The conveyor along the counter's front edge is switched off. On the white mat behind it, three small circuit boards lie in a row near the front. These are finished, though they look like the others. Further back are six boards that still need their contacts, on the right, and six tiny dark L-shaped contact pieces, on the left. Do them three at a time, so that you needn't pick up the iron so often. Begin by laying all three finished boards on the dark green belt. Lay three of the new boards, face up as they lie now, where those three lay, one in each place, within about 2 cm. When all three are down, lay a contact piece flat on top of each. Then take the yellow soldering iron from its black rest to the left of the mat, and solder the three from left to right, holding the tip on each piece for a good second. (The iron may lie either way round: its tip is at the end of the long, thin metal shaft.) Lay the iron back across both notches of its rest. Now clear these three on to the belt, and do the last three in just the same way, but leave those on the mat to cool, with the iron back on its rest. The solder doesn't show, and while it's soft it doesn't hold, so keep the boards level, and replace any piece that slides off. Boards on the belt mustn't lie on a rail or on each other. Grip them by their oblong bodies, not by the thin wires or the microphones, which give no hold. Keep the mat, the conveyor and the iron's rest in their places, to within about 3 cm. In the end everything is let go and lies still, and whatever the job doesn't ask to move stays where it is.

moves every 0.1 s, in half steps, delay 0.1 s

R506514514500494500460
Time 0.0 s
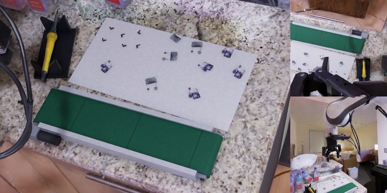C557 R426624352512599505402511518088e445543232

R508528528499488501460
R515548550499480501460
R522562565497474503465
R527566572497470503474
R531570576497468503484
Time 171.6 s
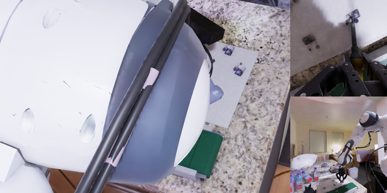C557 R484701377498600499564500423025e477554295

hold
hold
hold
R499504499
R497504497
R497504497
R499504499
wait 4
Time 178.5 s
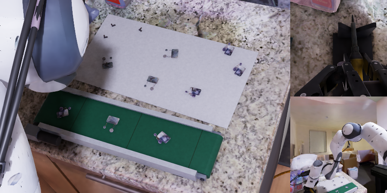C557 R416704427503585553600500494025e450574322

R508490525506504500490
R508492525506502500490
R508494525
R508496525
R508496525
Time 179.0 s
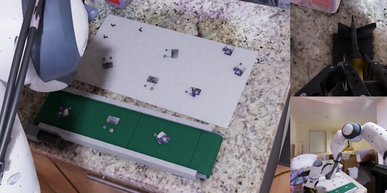C557 R416704427504585553600500494025e450574322

R508496525
R508496525
R508496525
R507496521
R506494517
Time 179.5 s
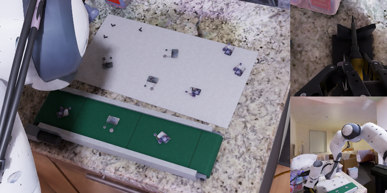C557 R417705429504584554600500493025e450575323

R504494510
R501494504
R500494500
R500494497
R500494497
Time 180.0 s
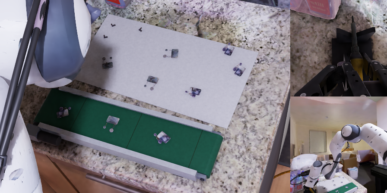C557 R417705431504584555600500493025e450576324

R500494497
R500494497
R500494497
R500494497
R500494497
R500494497
R500494497500502500522
R500494497500500500522
R500496497500500500522
R500498494500500500513
R500492494
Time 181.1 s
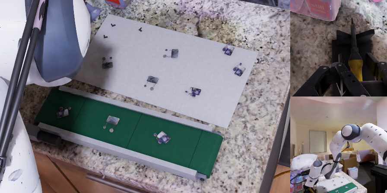C557 R417703431504583555600500493047e450575323

R501484493
R501454493
R501428493
R503428492496504499493
R507438487496508499493
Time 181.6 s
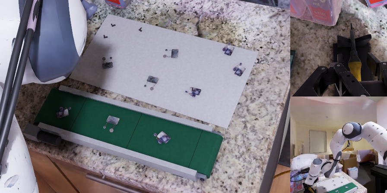C557 R417696432503583556600502492044e450572321

R521462479492522497500
R528480472489534497500
R533494470484544499500
R533498470486548500500
R533500470486550503500
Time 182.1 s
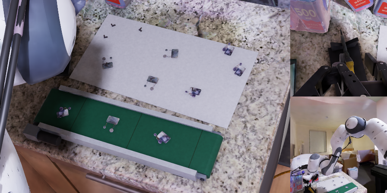C557 R420690430513585552597501474039e450566316

R533502470486552503500
R533504470487554504500
R530504470487554504500
R528502475489554506500
R526502477489554506500
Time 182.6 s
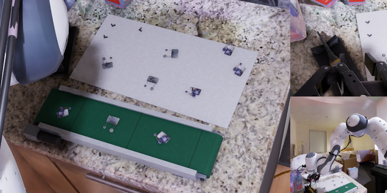C557 R427690425527589538581500441039e449564315

R524502482490554507500
R523502483490554507500
R521504482490552510500
R521504482490552510500
R520506483490554510500
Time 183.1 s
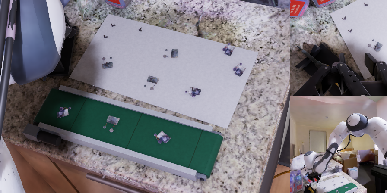C557 R432689421533591524557501418039e448564314

R521506485491554511500
R521508485491554511500
R521512485493554513500
R524512485493554513500
R526514486493554513500
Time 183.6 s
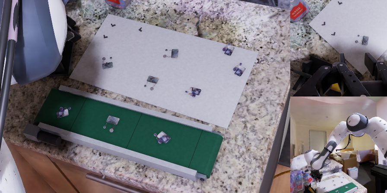C557 R436688417534593512529501404039e449564314

R526514486493552513500
R524514487494552514500
R524514487494554514500
R523514486494554514500
R523514486497554514500
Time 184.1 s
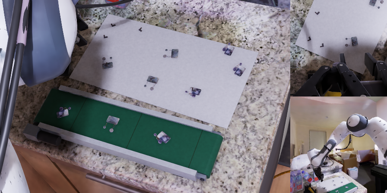C557 R442689414528596500492502400039e451564314

R521516487497552514500
R521518487499552513500
R521520485499554513500
R518526485499554513500
R516530482500552514500
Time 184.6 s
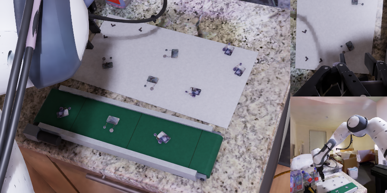C557 R446690412522597494463502407039e454564314

R511536486500552514500
R507542490503552514500
R501546496504552513500
R497550500506552514500
R494550503507552513500
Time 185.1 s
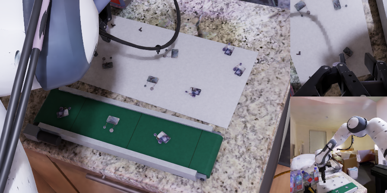C557 R449694409513599490431501427039e456565315

R493550504507552513500
R494550506508552511500
R494550506508552511500
R496550504510552510500
R494550503508552509500
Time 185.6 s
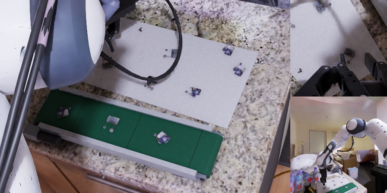C557 R449701409505600493411501454039e456566316

R494548503508552509500
R494546503508550506500
R494538503506538506500
R494536503504528504500
R493534504504522504500
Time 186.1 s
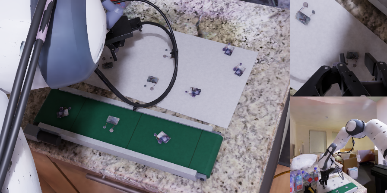C557 R449706409501600497402501481039e456567317

R493532504504520504500
R494532503503514503500
R494530503500508503500
R494528503
R496526504
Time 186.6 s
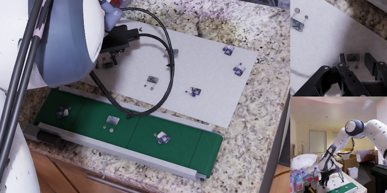C557 R449708409501600499401501489039e456568318

R496526504
R496526507
R496524507
R496522507
R496520507
